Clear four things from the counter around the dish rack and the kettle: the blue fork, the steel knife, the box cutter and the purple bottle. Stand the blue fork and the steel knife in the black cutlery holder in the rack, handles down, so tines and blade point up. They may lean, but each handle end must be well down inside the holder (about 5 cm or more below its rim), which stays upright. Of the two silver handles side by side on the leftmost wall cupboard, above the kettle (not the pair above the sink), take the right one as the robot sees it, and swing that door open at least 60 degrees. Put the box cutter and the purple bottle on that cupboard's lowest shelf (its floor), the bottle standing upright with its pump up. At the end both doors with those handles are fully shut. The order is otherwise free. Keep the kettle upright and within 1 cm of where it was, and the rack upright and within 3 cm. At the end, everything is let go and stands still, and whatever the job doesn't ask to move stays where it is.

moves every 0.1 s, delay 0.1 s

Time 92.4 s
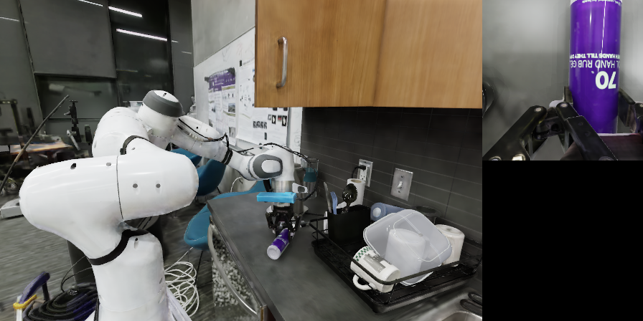C514 R537627441499594467415517550046e435518420

R499449502500501498490
R498434503501501496490
R493423505503502492490
R489419504504504489490
R485419502506507486490
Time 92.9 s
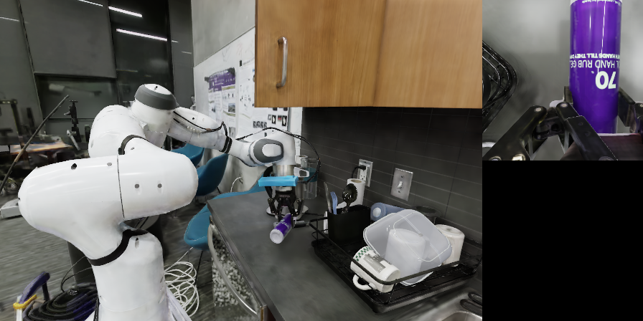C514 R540606445505595470416521551046e429513417

R482420501508509483490
R483422500509509482490
R486424499509510480490
R490425498509510479490
R493426498510510479490
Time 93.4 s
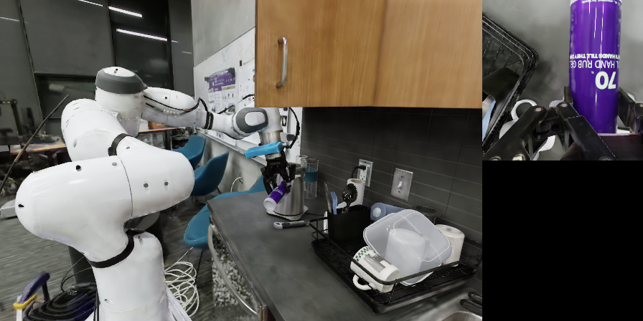C514 R534576450522596481426529561046e414504408

R496426498510510479490
R499425497510510478490
R504425496511510477490
R507424494511511476490
R512423491511512475490
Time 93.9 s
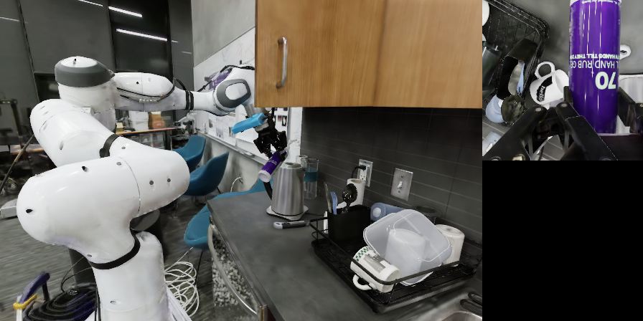C514 R531548455540591495438531572046e402502399

R515423490511512474490
R519423488512512474490
R522424486513512474490
R525425484515512475490
R527427483516512476490
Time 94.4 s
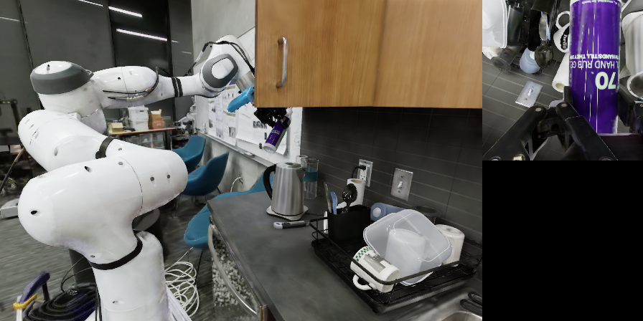C514 R536519456562578506454531583046e396504396

R530428482518511477490
R533430482519510477490
R538431481520510477490
R542432478520510478490
R545433476520510478490
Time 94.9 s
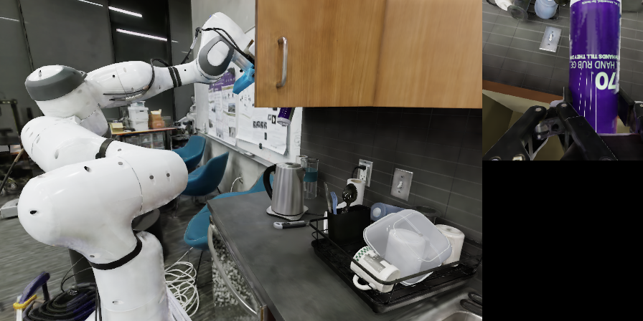C514 R545493455579559517465520592046e397506397

R546435475520509479490
R544441475519509481490
R541447477517507483490
R534457481514506486490
R529463484511504489490
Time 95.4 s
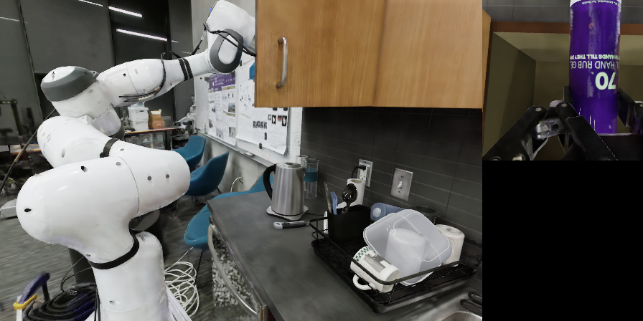C514 R559473449590537522474505596046e402505402

R521475489508503492490
R515484492505502495490
R511490493503501497490
R510492494503501498490
R510493494503501498490
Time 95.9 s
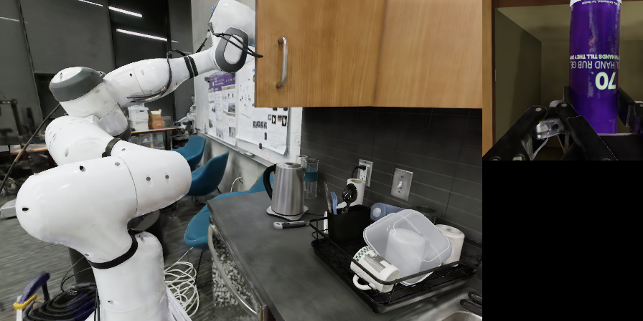C514 R561469447592532522476502597046e405505404

R510493493503501498490
R510495494
R508498496
R505500499
hold
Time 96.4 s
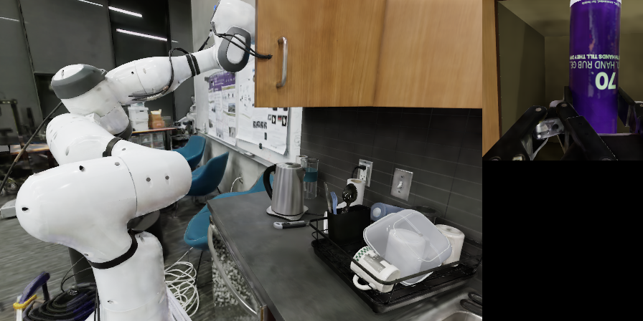C514 R564467445593529522477500597046e406504404

R499500502
R498500502
R498500501
hold
hold
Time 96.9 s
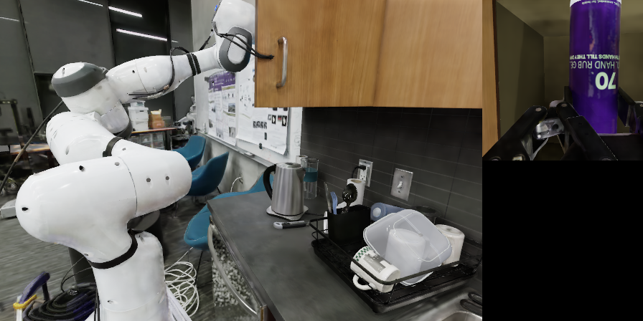C514 R564467446593529523476500597046e407503404

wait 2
R513502503
R528503507
R530503507
R541502508
R546501509499500501490
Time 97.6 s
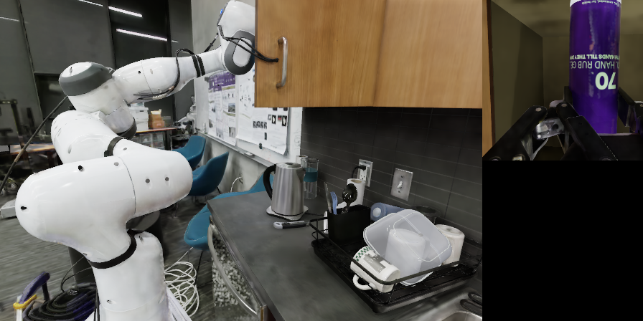C514 R570469447593529522477500597046e411502406

R544499510
R546499512
R547498514
R543498514
R544499515
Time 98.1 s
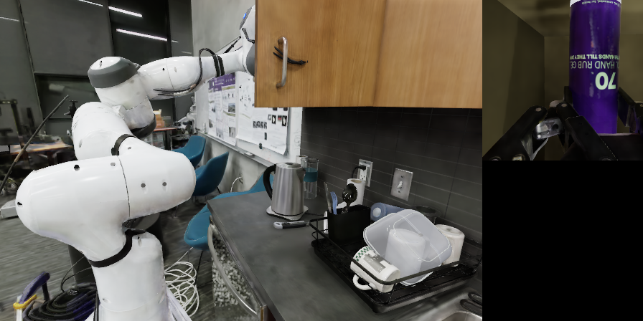C514 R587471450593530521478501597046e425499410

R544499515
R541498515
R538498514
R533498512500499501490
R527498511
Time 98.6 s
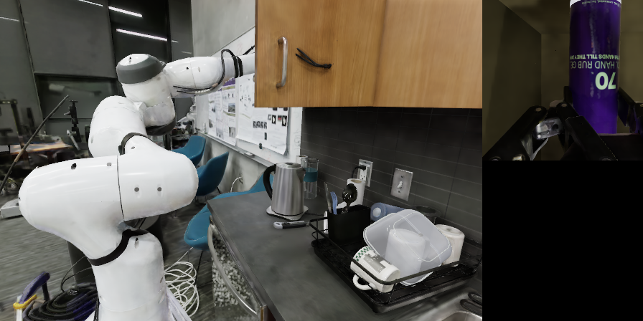C514 R602473454593531521478502597046e439497413

R521498510
R513497509
R509500507
R506502506
R505505505
